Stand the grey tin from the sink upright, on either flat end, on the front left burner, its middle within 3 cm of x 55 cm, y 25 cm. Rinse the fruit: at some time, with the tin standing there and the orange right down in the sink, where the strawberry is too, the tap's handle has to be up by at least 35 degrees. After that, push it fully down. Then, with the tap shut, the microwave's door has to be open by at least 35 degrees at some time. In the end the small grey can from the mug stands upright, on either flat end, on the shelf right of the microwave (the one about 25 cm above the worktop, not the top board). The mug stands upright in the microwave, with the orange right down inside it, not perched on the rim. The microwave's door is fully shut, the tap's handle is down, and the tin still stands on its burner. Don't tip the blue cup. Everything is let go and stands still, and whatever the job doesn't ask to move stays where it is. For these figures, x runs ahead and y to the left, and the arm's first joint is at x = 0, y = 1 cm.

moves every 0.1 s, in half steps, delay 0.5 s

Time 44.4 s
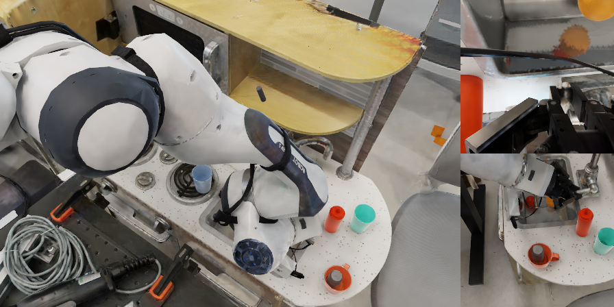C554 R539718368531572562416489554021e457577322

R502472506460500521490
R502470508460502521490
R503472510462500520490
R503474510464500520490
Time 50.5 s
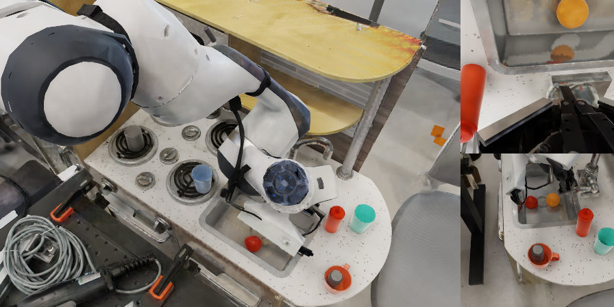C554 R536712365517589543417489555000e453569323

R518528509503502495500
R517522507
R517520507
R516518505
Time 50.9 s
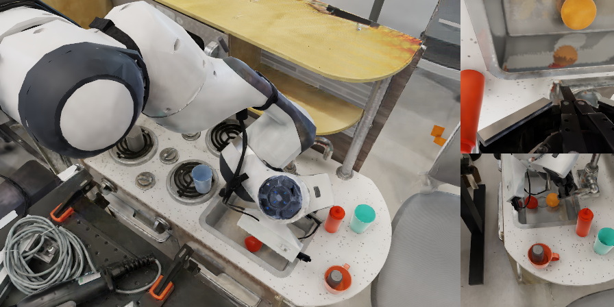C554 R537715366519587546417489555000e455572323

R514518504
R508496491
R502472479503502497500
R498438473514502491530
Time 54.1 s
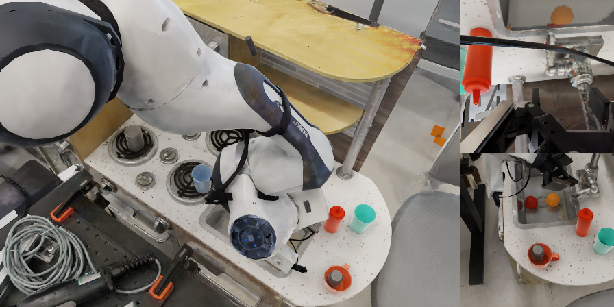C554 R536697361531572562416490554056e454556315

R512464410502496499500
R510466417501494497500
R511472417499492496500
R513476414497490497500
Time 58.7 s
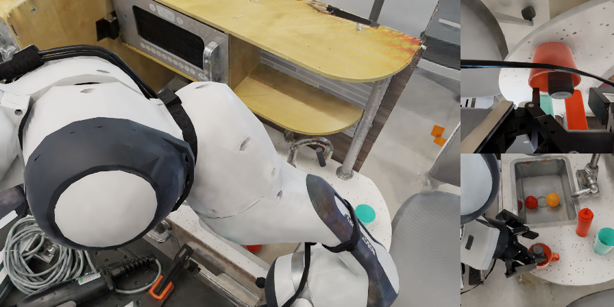C554 R556712320530574560410501544056e470570302

R499502503501500502460
R498502501499500503460
R500500500498500501460
R499500498498500501469
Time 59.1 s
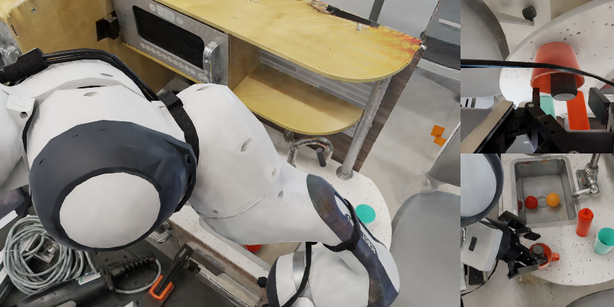C554 R557713321530574560410501544056e470571302

R499500496500498500473
R499500496500498500473
R499500496500498500473
hold
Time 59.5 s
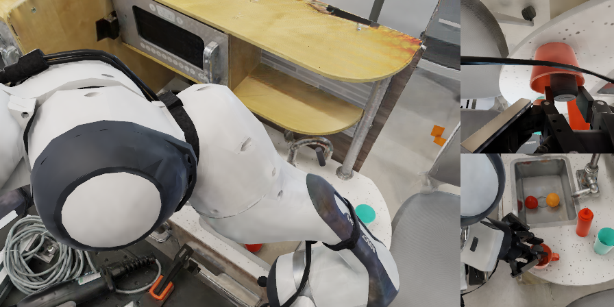C554 R557713321530574560411500545029e470572303

hold
hold
hold
R496478501
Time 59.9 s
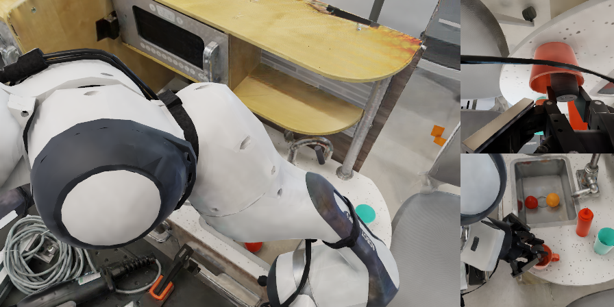C554 R557713321530574560411500545027e470572303

R496456501
R496422501
R495390504
R491372505
R485368505
R480400502
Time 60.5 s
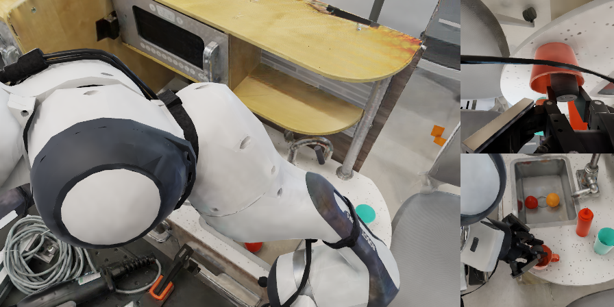C554 R557713320530575559410501544027e469570303

R475434501
R474466498
R476482497
R479488498
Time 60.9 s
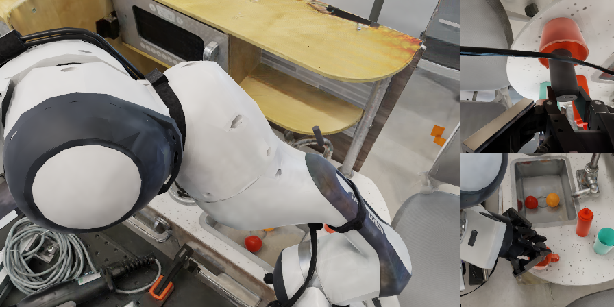C554 R559702321530575559410502543027e467565303

R484486501
R488484502
R492484502
R497488503
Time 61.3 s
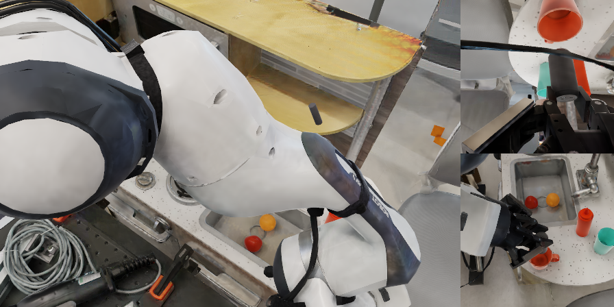C554 R559694321530574560410501544027e464558302

R499494503
hold
R502504499
R503506497
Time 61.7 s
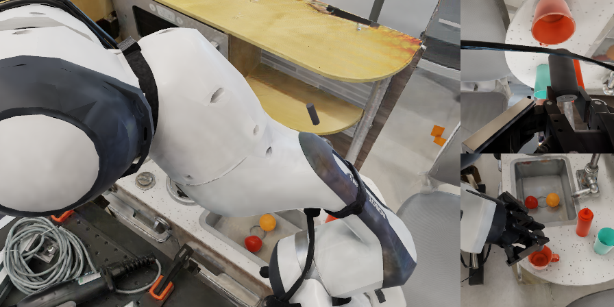C554 R557692321529575560410500544027e464556302

R503506497
R505504496
R505504496
R505504496
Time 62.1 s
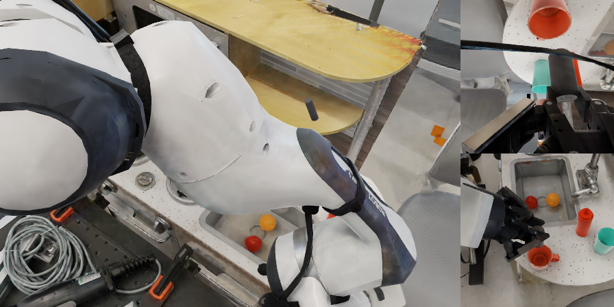C554 R556691321529574560410500544027e463555302

R504504499
R504504499
R504504501
R504502501
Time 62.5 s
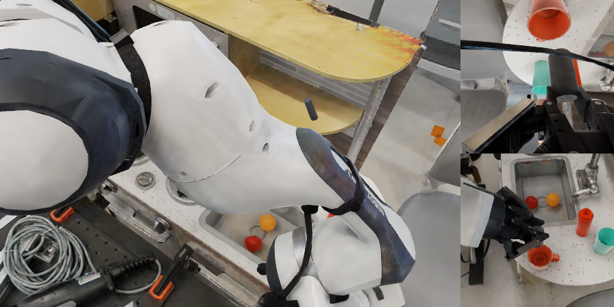C554 R556691321529574560410500544027e463555302

R504502501
R489480518
R473458534
R452426555500502500490
R432400570
R413380578
R403372579
R396372577501506504490
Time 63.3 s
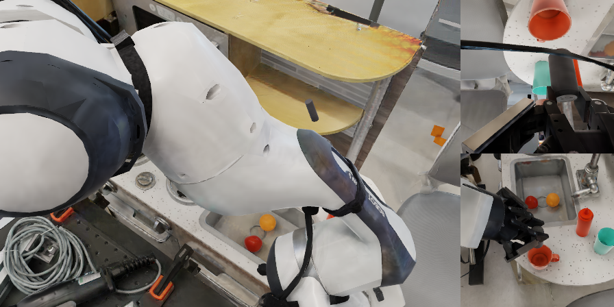C554 R556691322530574560410500544027e462553302

R395374573501506504490
R394384575503506503490
R393392580504504505490
R400412576504504505490
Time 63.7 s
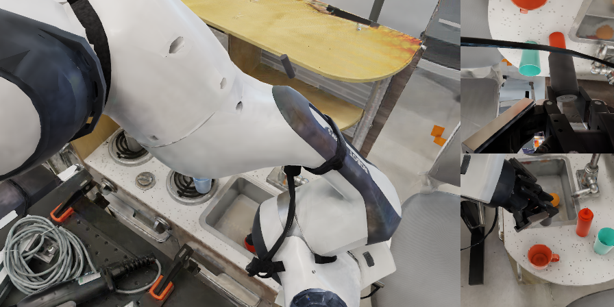C554 R550678333531574559410502544027e454544303

R412430572502504506490
R420446565502504506490
R427460567502504506490
R432470570502504506490
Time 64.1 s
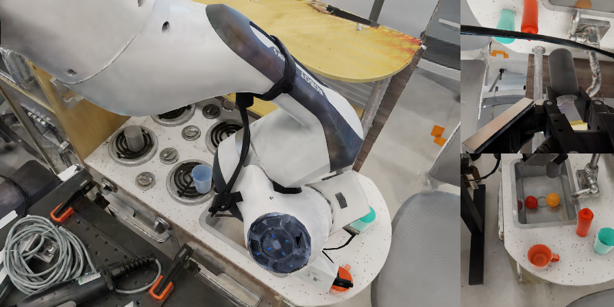C554 R540663345532574559411503545027e443532301

R435476573502504506490
R443480579504506505490
R451482585503506503490
R461484584503508503490
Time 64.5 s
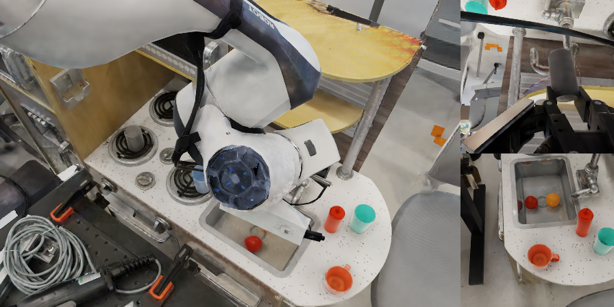C554 R529652359532574559411503545027e433525299

R479490586503508503490
R497498591501508504490
R508508577501506502490
R522520577499506503490
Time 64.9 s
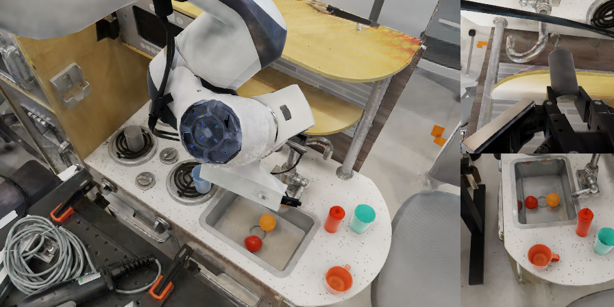C554 R521649370531575559411502545027e429524300

R532526580497504503490
R531530572497504503490
R529534564
R518538545499506503490
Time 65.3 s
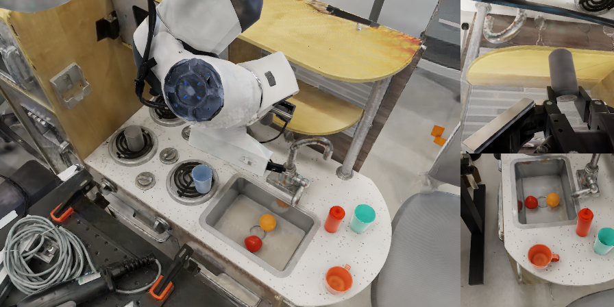C554 R518645382531574560411501546027e427525303

R513538529
R507534517
R503528510
R500520506
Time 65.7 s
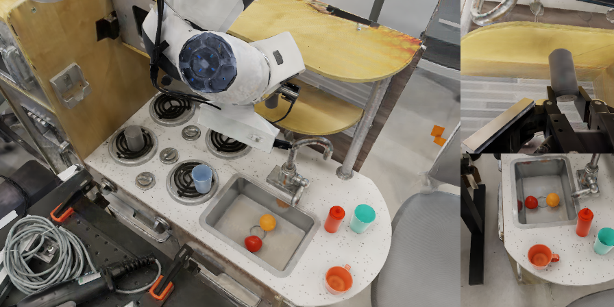C554 R522646392531574560411500545027e429530309

R500514506
R499510504
R499508504
R499510504501504502525
